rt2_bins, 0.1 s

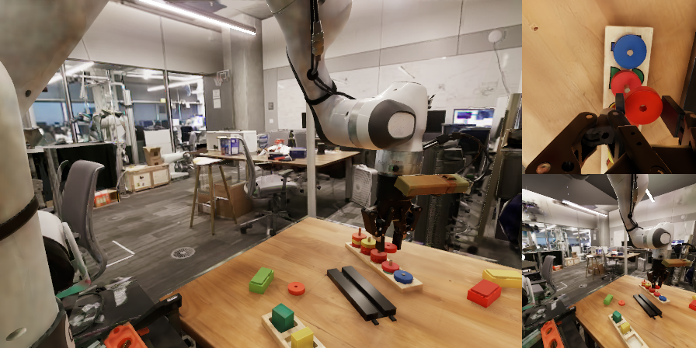R 636 -53 74, -3 1 -100, -90 43 3, 36. Camera 64 -304 365, 62 76 -21, 77 -64 -3

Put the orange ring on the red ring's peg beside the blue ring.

0 128 127 126 128 128 128 254
